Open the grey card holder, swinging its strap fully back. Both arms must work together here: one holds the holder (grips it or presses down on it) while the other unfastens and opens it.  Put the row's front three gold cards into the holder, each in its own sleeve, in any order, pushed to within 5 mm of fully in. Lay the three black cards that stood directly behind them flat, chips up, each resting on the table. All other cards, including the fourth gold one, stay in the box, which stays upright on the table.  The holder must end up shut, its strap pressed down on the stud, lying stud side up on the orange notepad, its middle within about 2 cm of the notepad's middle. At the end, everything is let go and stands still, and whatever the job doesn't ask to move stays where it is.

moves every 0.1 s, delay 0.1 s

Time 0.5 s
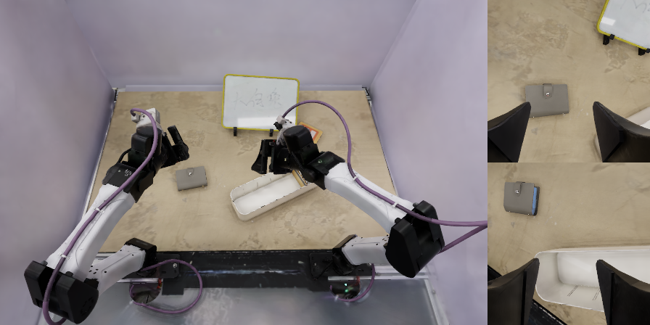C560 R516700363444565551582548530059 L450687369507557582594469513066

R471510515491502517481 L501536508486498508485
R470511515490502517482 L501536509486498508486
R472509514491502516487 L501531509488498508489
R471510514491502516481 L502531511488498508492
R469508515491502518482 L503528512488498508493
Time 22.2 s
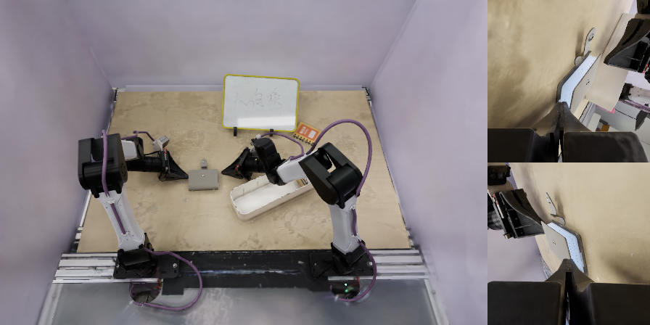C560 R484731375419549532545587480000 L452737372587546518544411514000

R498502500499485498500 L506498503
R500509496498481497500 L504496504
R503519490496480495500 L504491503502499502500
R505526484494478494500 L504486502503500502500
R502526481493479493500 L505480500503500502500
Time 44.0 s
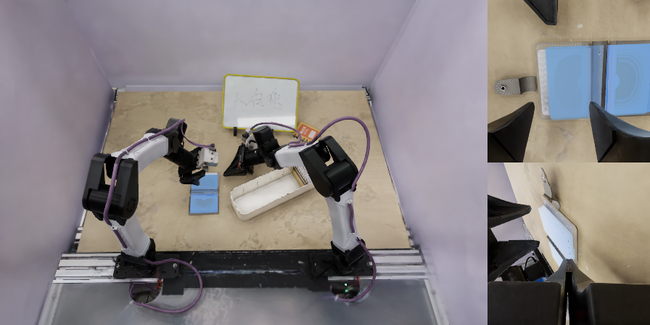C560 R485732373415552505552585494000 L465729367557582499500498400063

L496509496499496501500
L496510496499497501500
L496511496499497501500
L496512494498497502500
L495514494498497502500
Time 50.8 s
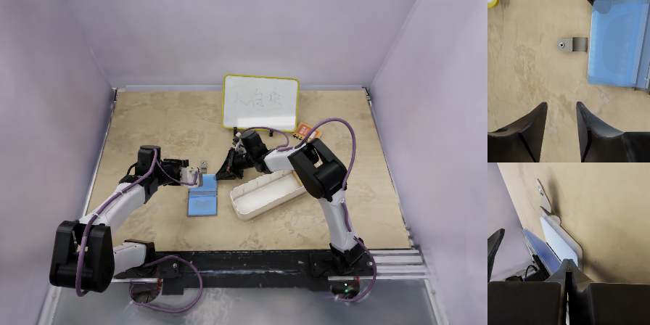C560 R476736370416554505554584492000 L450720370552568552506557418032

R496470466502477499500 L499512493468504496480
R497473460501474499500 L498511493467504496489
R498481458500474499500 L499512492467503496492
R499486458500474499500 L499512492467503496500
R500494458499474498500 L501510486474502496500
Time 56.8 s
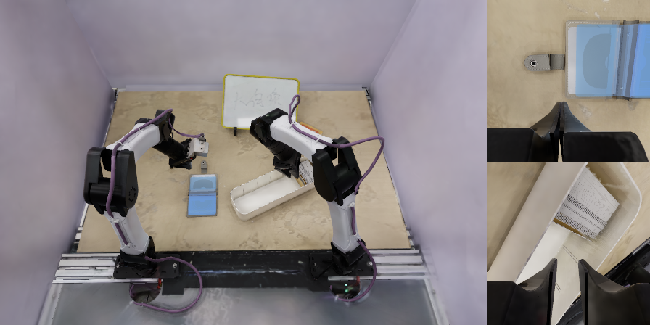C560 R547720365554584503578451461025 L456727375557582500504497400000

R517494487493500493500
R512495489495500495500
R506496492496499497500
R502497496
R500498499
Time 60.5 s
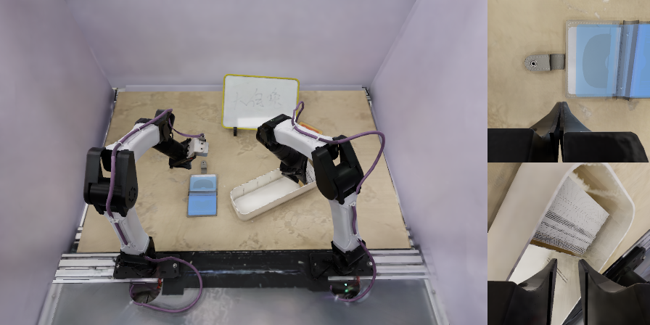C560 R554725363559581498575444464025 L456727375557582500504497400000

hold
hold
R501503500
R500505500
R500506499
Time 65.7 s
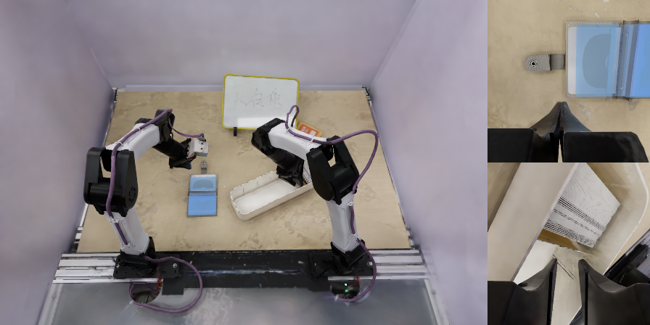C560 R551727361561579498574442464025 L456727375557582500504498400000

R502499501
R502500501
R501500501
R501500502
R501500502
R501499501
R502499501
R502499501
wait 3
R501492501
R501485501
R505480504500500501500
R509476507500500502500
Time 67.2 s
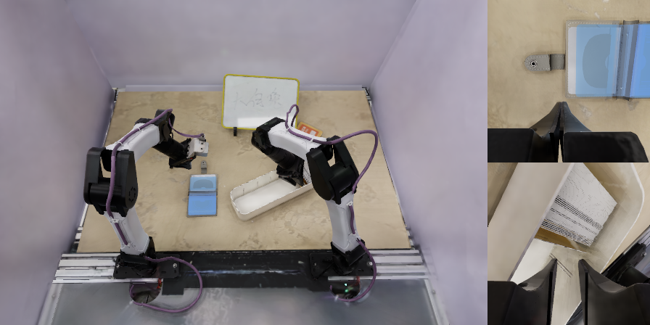C560 R551725361562579498573442465025 L456727375557582500504498400000

R509482505
R507486503
R503494501
R501498500
R500500501
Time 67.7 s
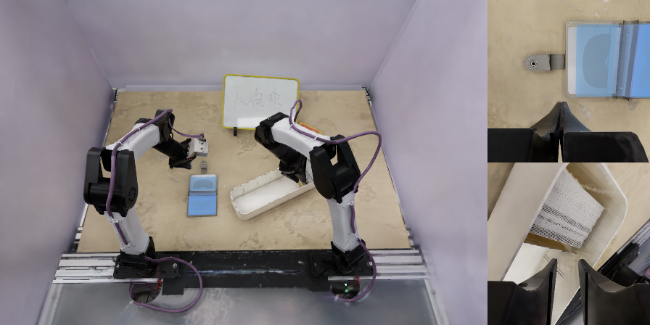C560 R553723362562579496573441465025 L456727375557582500504498400000

R500503501
R500506501
R500509500
R500509500
R500506500
R500504501
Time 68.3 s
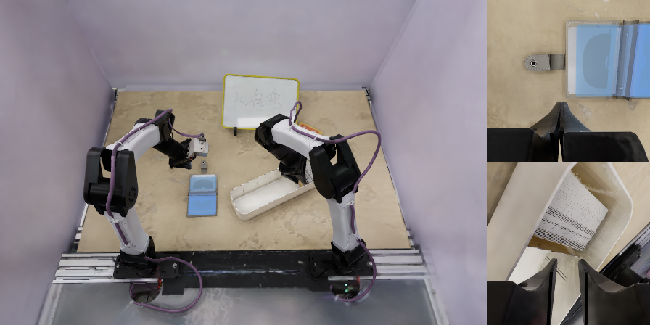C560 R553725362561579497573442465025 L456727375557582500504498400000

R500503500
R500502500
R501502499
hold
hold
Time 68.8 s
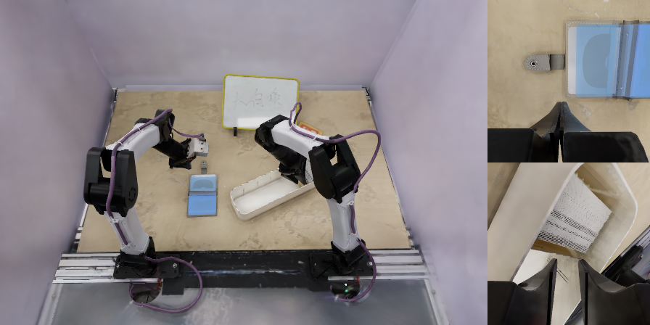C560 R554726362561579497574442466025 L456727375557582500504498400000

R499498502
R499496502
R499496501
R500497500
hold
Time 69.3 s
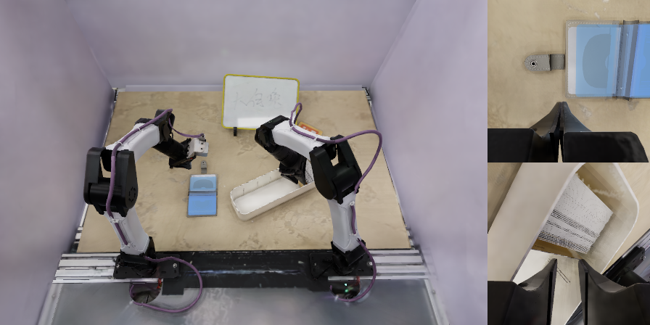C560 R553726362560580498574443465025 L456727375557582500504498400000

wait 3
R500502500
R500504499
R500505499
R500506500
R500506500
R500507500
R500507500
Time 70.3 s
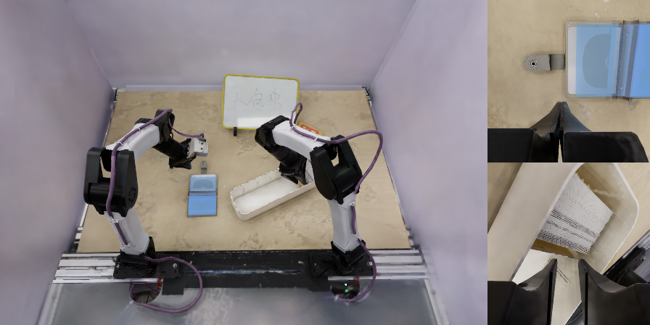C560 R553726362560580499575444465025 L456727375557582500504498400000

R500508500
R500507500
R500508500
R500508499
R500509499
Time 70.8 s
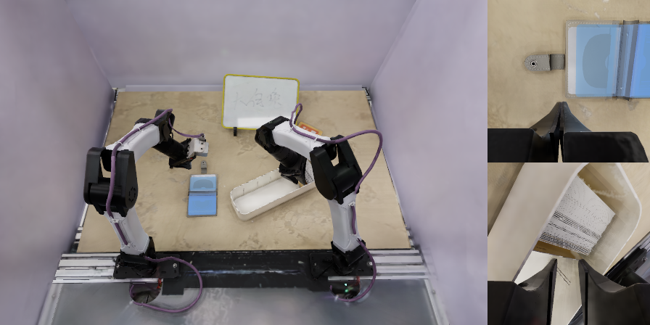C560 R554727362560580499575444464025 L456727375557582500504498400000

R500510499
R499511500
R500500500500500500500
R500500500
hold
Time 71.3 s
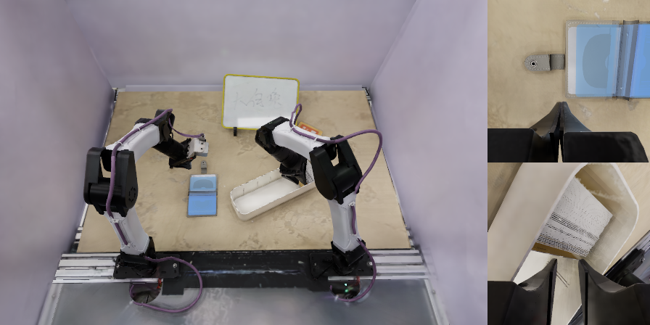C560 R554727362561579499574443465025 L456727375557582500504498400000

hold
R500503500
R500505500
R499505500
R499506500
R497506499
R497507499
R495507498
R495508498
R494508498
R493508497
R491508496
R490508495
R489508495
R489508495
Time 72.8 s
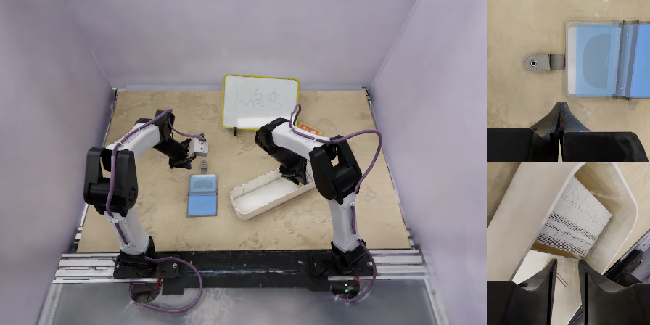C560 R554727362562579500574442466025 L456727375557582500504498400000

R490507495
R491506495
R491505495
R492504495
R493504495
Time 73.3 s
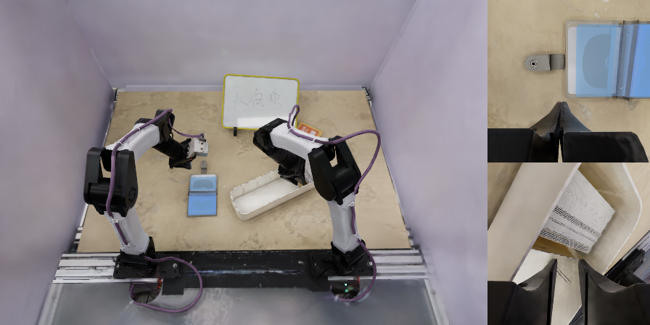C560 R553727362562579501574442466025 L456727375557582500504498400000

R493504496
R493504496
R493504496
R493504496
R494504496
R495504496
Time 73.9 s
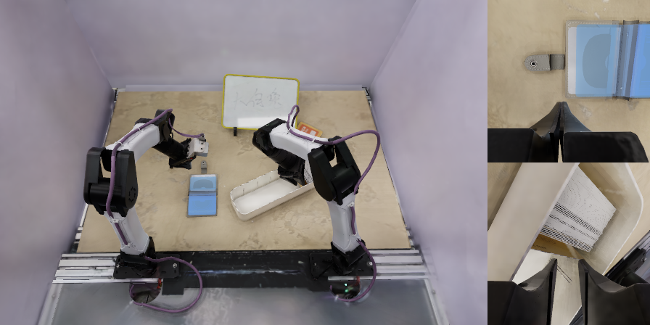C560 R553727361562579501574443465025 L456727375557582500504498400000

R496503498
R497503499
R499503500
R500502501
R501502501
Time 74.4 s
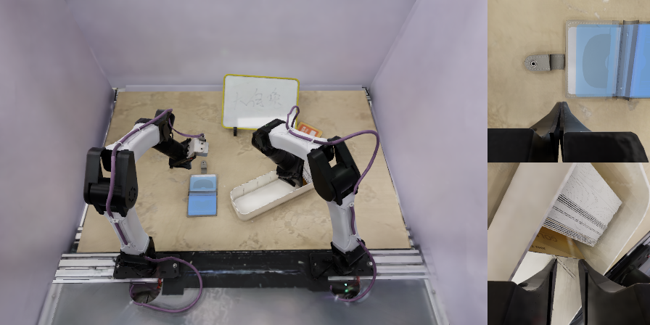C560 R551727360560580499574444464025 L456727375557582500504498400000

R501502501
R501502501
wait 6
R501500501
R501498501
R501497501
R502496501
R501496502
R501496502
R502496501
R502496501
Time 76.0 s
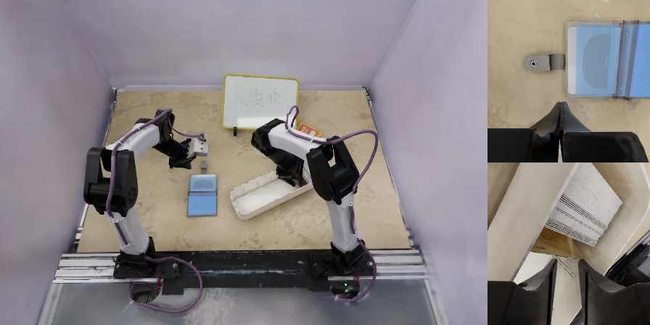C560 R551727360561580498574443464025 L456727375557582500504498400000

R502496501
R502496501
R502496501
R502496501
R501496501
R501496501
R501496501
R501497501
R501497500
R501497500
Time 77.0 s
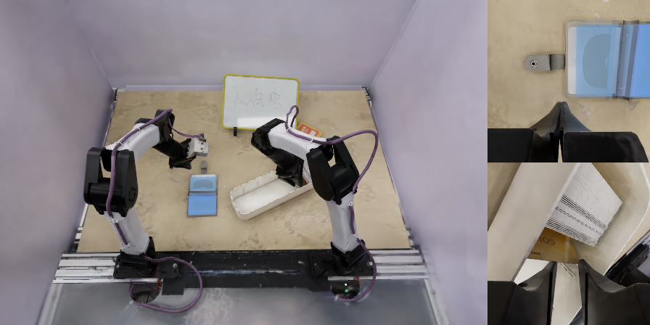C560 R551727361560580499574443465025 L456727375557582500504498400000

R501497500
R501497500
R501498500
R500498500
hold
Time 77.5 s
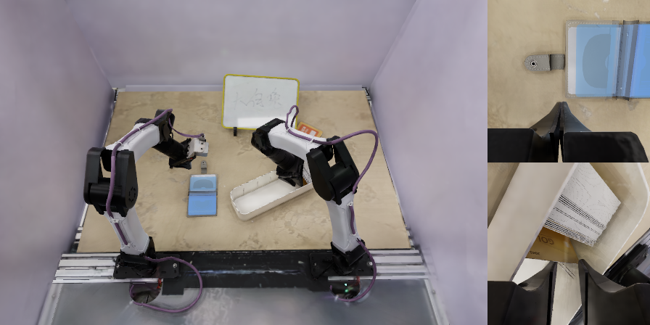C560 R551727360561579499574443465025 L456727375557582500504498400000

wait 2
R503500500499497501500
R506501500497494502500
R505503500496489502500
R504507499496486502500
R503511498497482502500
R500513499497479503500
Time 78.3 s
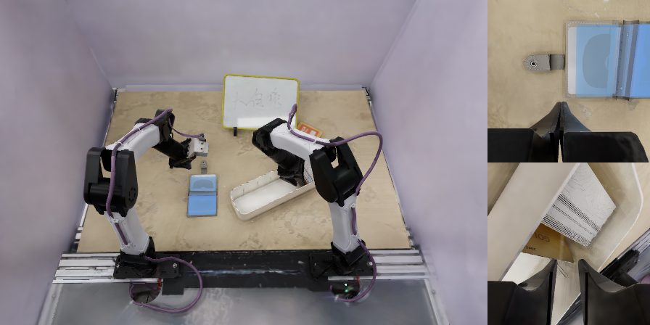C560 R553726360560580502578443476025 L456727375557582500504498400000

R498512502499477503495
R495511502499474503495
R493512503499473502494
R492512506500472501500
R491511508501472501495
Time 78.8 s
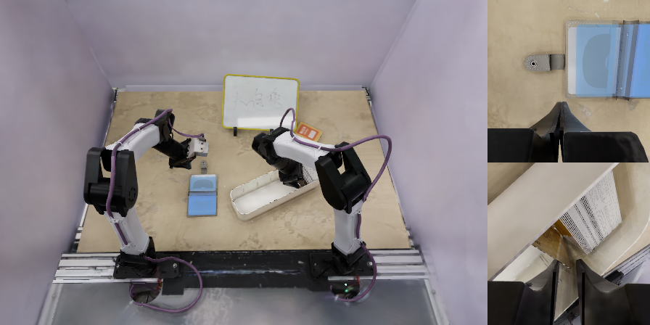C560 R553727360554582516583445500019 L456727375557582500504498400000

R490511510501472500500
R489510510502472500494
R488510511503472500500
R488510509504472499494
R488509509504473499500
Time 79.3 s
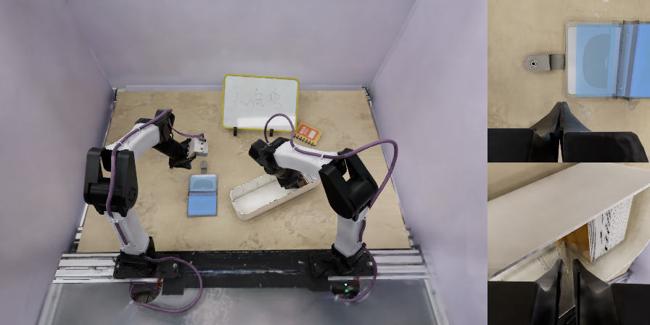C560 R551728360549582530579444524012 L456727375557582500504498400000

R489508509504480499500
R491507508504488500500
R493507507503494501500
R495508504502496501500
R496508502502497501500
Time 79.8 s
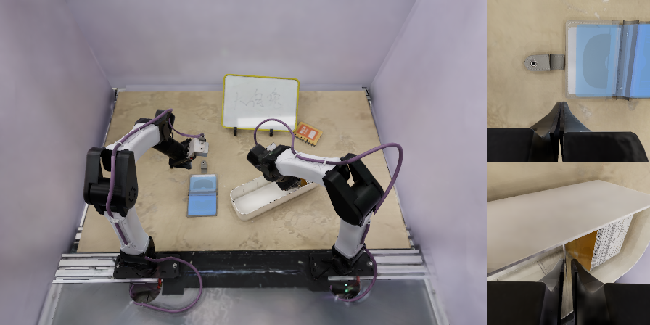C560 R550728362543581540573442538009 L456727375557582500504498400000

R496508502
R496507501
R496504502
R497502502
hold
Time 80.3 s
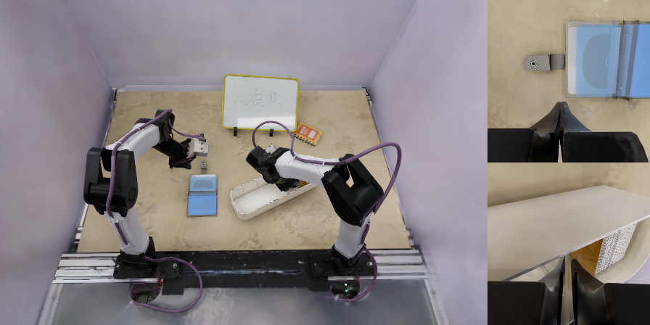C560 R549730362541581543572443538009 L456727375557582500504498400000

hold
hold
hold
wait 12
R502500500
hold
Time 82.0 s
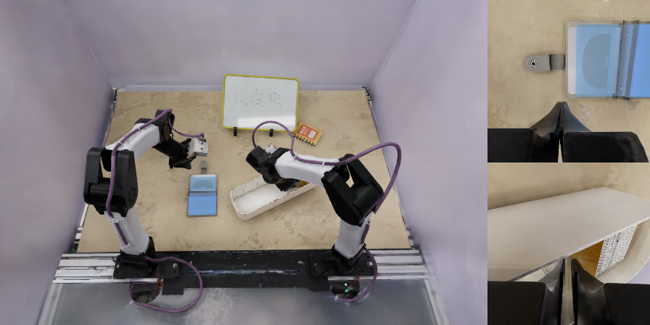C560 R549730362541580543572443538009 L456727375557582500504498400000

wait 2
R500499501
R500500500
R499500500
R499500500500501500491
R499500500500501500491
R498500500
R497499500
R495497500
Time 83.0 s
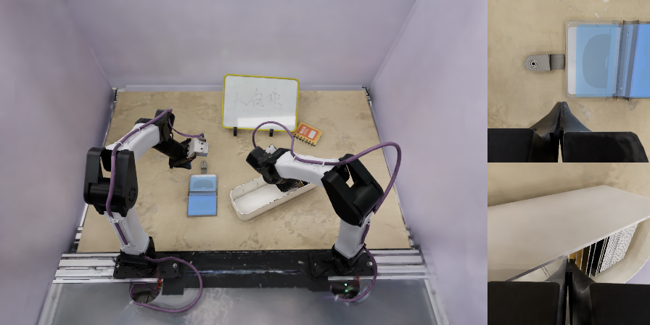C560 R549730362542580542572442539001 L456727375557582500504498400000

R494495499
R491485498
R487475497
R487455497
R489438497
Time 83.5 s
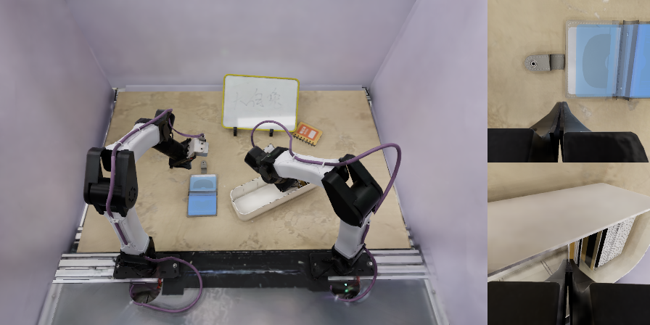C560 R547726361543580541571442540001 L456727375557582500504498400000

R493427498502501502500
R496422496
R484430491504494499500
R472439488505487497500
R461458484506483495500
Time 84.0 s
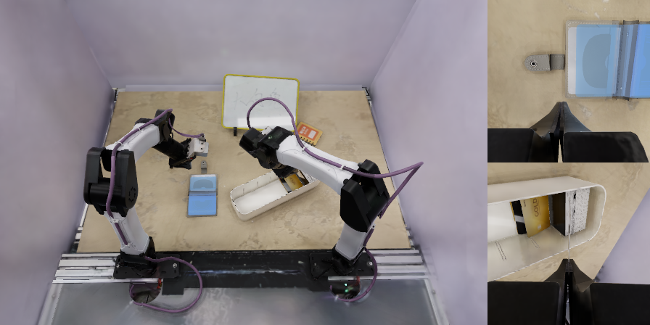C560 R543703362540580546571442539001 L456727375557582500504498400000

R458472484506483494500
R460483489507485494500
R458493492507486494500
R454499494507486494500
R452500494508486495500
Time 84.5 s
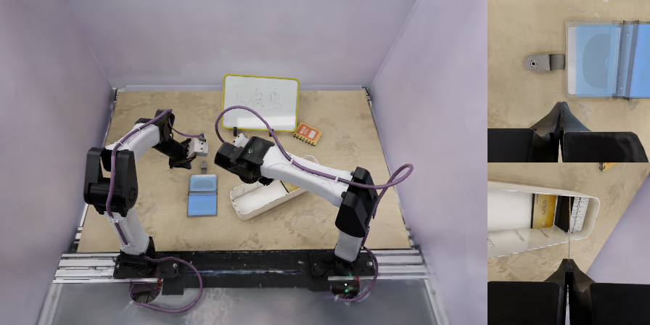C560 R525694355531573561556434551001 L456727375557582500504498400000

R450501495508486496500
R450503495509485496500
R450504496509485497500
R448507496509484498500
R445509497509484499500
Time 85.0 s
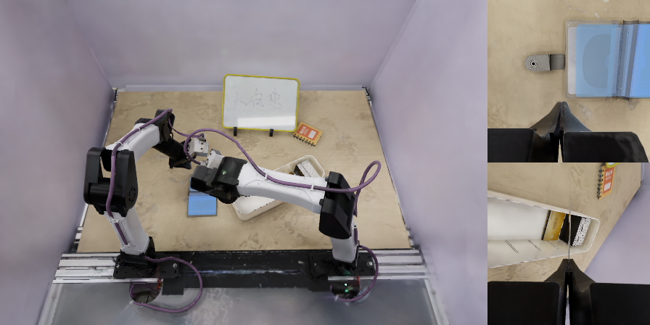C560 R511695351524567570542428555001 L456727375557582500504498400000

R444510497509484499500
R443513498510484500500
R443516498510483500500
R444517498510483500500
R445521498510483500500
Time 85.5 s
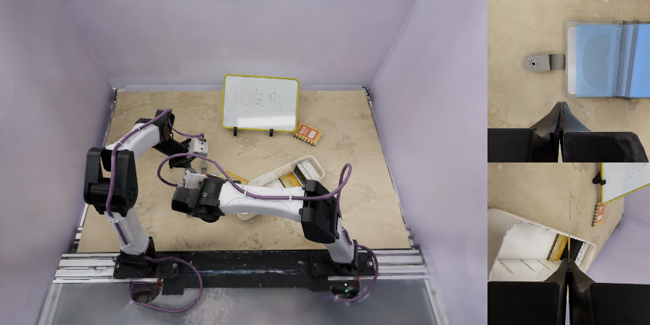C560 R493701347510560580525421556001 L456727375557582500504498400000

R447526498509483499500
R449529498509483499500
R454536499509483498500
R456539500509483498500
R459539501509483499500
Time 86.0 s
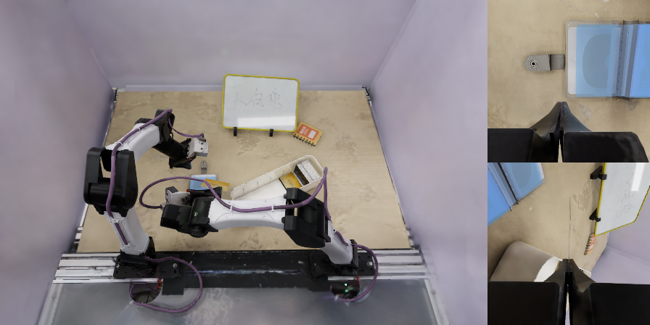C560 R479711346495553585509416553001 L456727375557582500504498400000

R465529501507487501500
R471524502506489503500
R475520502506490504500
R480521502505491504500
R483521501505492503500
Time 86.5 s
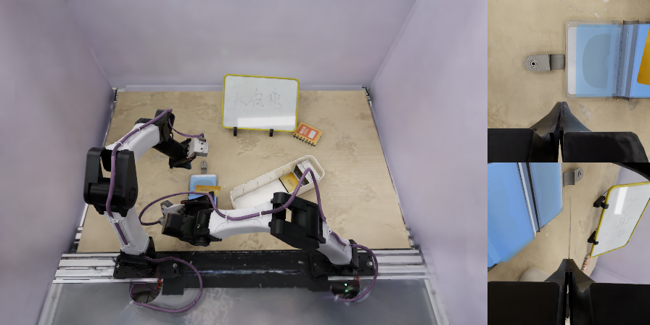C560 R474720347486549586500413550001 L456727375557582500504498400000

R482517501504493504500
R483515500503494504500
R485515500503495504500
R486515499502495503500
R488517499502495503500
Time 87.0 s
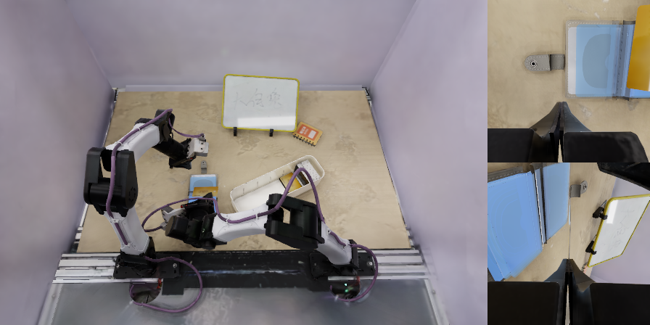C560 R471725348480546587496411546001 L456727375557582500504498400000

R488516499501495503500
R489514499501496503500
R489511498500497503500
R490509498500498504500
R491509498499498503500
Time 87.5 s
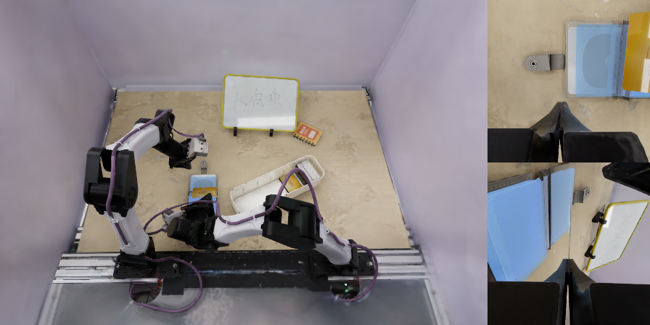C560 R471727348478544587494410544001 L456727375557582500504498400000

R491509498499498503500
R492509497499498503500
R493509498499498503500
R494506498499498502500
R495503497
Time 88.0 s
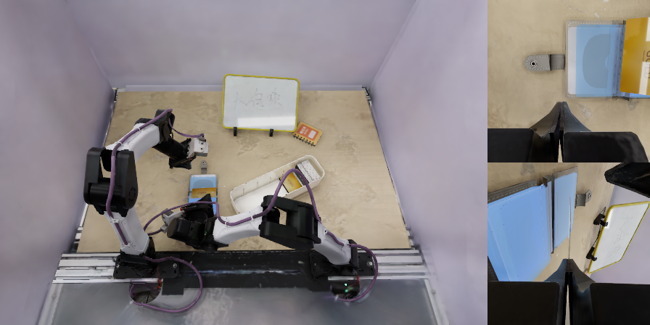C560 R470729348477544587495410544001 L456727375557582500504498400000

R496501497
R498501498
hold
hold
hold
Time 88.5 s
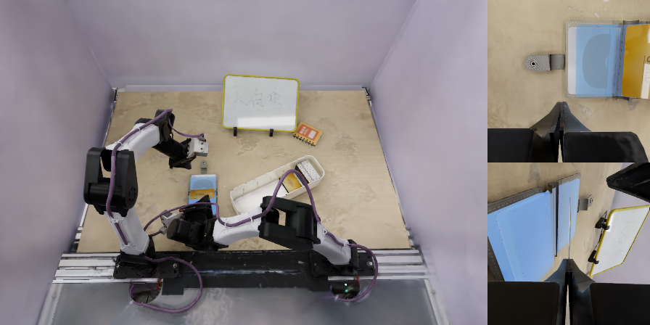C560 R468729347475544586496411545001 L456727375557582500504498400000

hold
R500500504500502500500 L510506498
R498500507 L519511496
R498499507 L519511496
R498500507 L520512496
R497498506 L516511499
R496498506 L514511500
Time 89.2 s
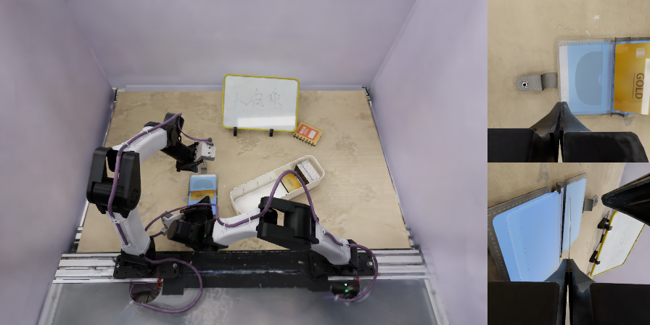C560 R469731347475545586494411545001 L462730372557582498501497400000

R496498506 L512511500
R496497506501502502500 L509511502
R495495505501502503500 L505512503
R495494505501502503500 L502514503
R495492506501502503500 L501514502
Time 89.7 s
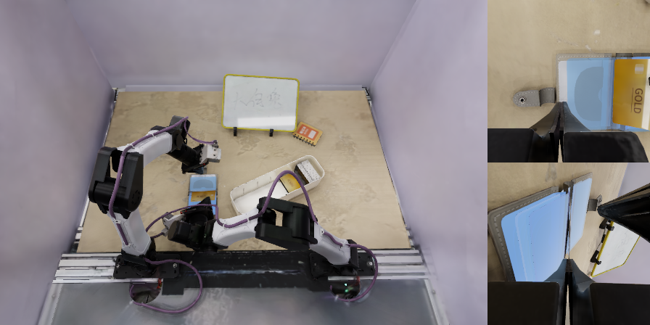C560 R469733347476545586493411545001 L466732372558581500502498400000

R495492506501502504500 L500516501
R496492505501502503500 L499518500
R498495504 L498518500498499503500
R501497504 L498516500498499503500
R502499502 L498514500498499503500
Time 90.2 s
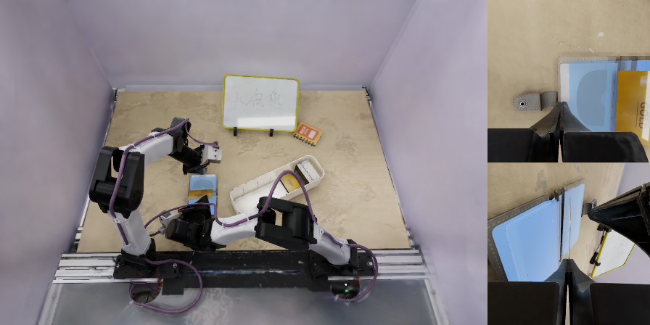C560 R467731348475544586496411545001 L467734372558581501503499400000

R503501501 L498511500
R502501500 L498511500
R502501499 L498511500
R502501500 L498510500
R502500500 L498507499
